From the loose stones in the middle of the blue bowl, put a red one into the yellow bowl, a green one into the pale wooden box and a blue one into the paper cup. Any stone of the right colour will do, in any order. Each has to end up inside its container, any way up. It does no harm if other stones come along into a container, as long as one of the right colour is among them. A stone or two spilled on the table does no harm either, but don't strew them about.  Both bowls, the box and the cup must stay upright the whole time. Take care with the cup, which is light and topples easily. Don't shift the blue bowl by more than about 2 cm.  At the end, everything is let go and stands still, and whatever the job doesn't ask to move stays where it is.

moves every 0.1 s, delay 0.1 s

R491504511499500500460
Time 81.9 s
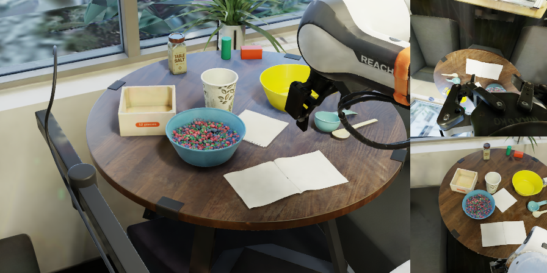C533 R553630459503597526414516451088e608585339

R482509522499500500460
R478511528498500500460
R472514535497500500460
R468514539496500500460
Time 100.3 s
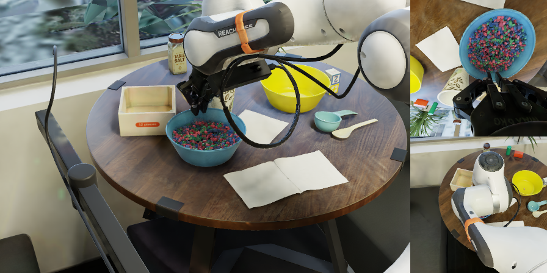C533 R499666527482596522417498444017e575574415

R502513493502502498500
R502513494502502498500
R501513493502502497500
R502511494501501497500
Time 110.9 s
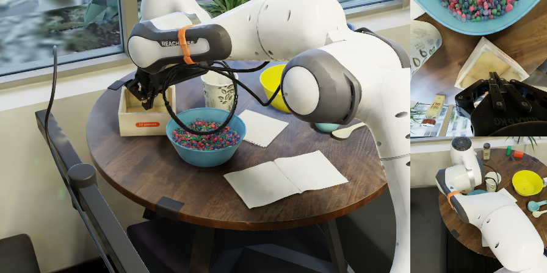C533 R468678550483596522420500440006e555600441

R496506513
R498500511
R498500510501502500514
R499501509500502499511
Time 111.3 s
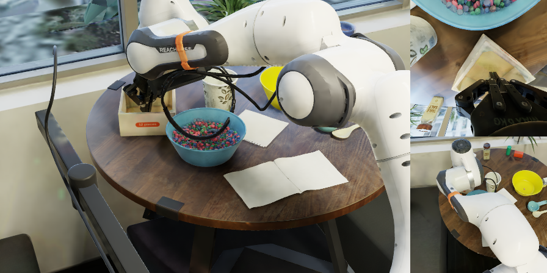C533 R467678551482596523420500440006e554603443

R499503508500502499510
R500504505
R501503501
hold
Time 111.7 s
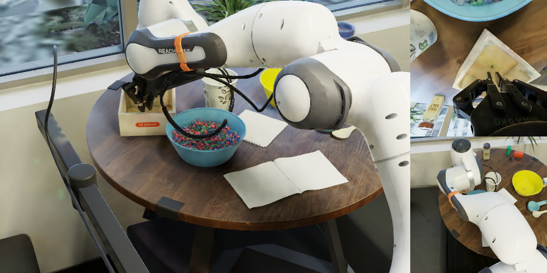C533 R467679553483595524419500441016e553605444

R501499498
R501498498
R501498498
hold
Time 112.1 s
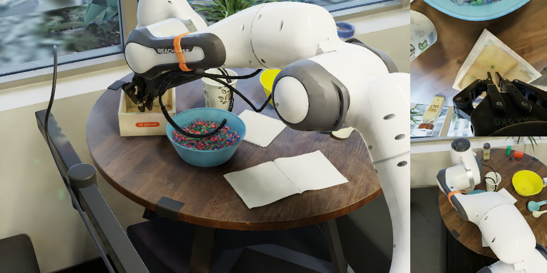C533 R467679553483596524419500441016e553605444

hold
R504483494
R508466490
R511459485500492500500
R513458480499483501500
R515466474499476501500
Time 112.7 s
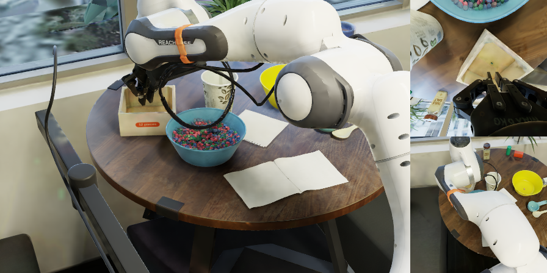C533 R468670552483595525422502438016e555602442

R517475470498472502500
R519482465497470502500
R520486462497470502500
R521489459498469502500
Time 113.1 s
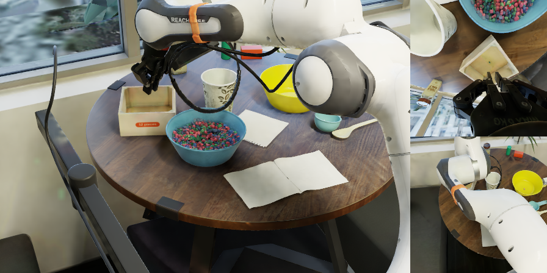C533 R472663547477596519441502419016e561595440

R522491457498469502500
R523494456498469502500
R523496456499470502500
R523499456499470502500
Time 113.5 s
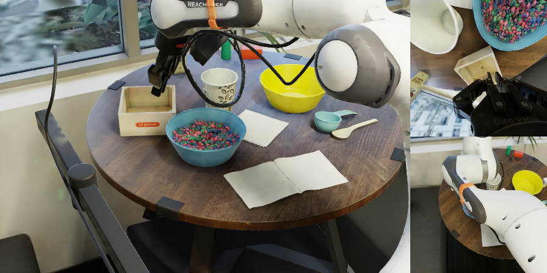C533 R478661538472596509470500405016e568588436

R523501456499470502500
R523503456499470502500
R523505457500470503500
R522507459500470503500
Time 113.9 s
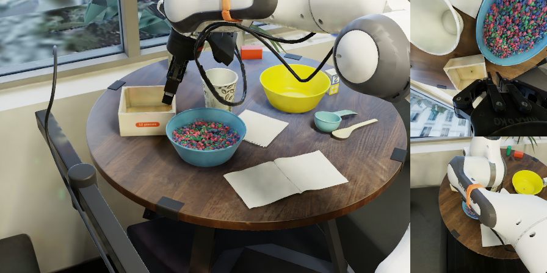C533 R483662530471596501495499400016e572584432

R522509459500470503500
R521511462500472503500
R518511465500474503500
R515509470500479503500
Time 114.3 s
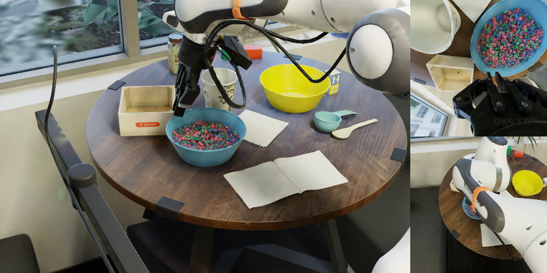C533 R489665522471595492523499403016e575582430

R512508474500484503500
R509507478500488503500
R507506480500491503500
R506505481500493503500
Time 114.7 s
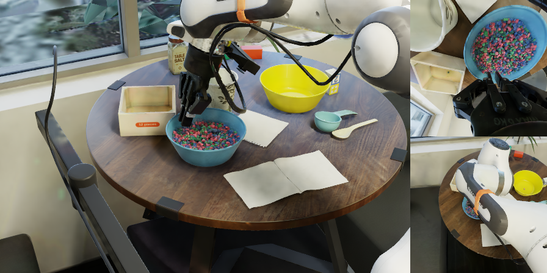C533 R492668518473596489535499406016e577581428

R506504482500494503500
R506504483500494503500
R506504484500494503500
R504502487500495504500
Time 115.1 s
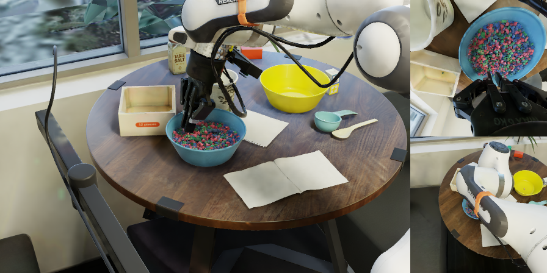C533 R493670516474596487540498408016e577580428

R503500488500497504500
R502499490500498504500
R501498490501498503500
R500498490501498503500
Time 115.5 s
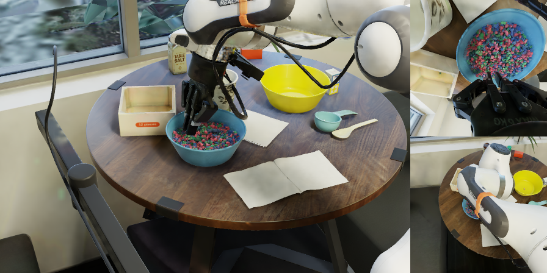C533 R494671515473595486541498409016e577580427

R500497491501499503500
R501498493
R501499497
hold
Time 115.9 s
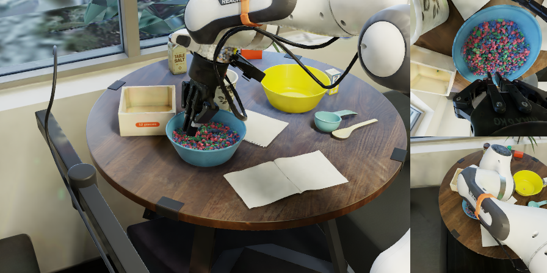C533 R494670513472595486542499409016e578579426

hold
R498501501
R498501501
R499500502
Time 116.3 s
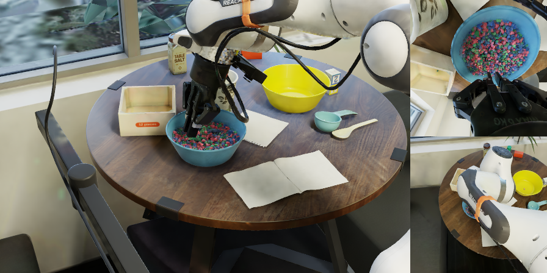C533 R494670512471595487542500409016e578578425

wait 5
R501505502499500501500
R503511502
R504515502499499502500
R505519502
R503520501
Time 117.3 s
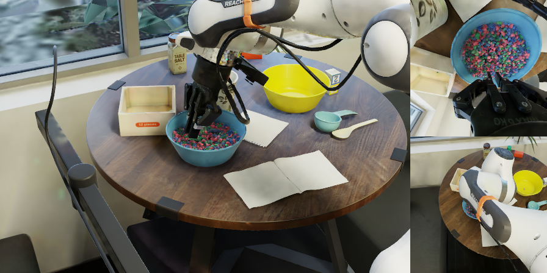C533 R495673513470594486542500409016e579578425

R501519501
R500517500
R499515500
R499511500
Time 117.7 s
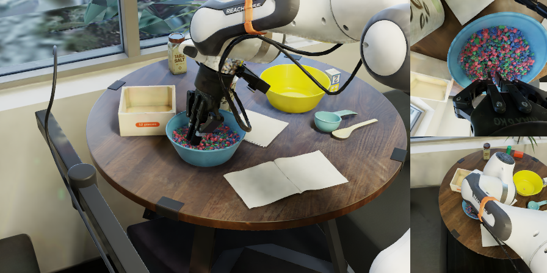C533 R496677513469594486542500409016e579579426

R499508500
R499506500
R499506500
R499506500
R499506500
R500506500
R500505500
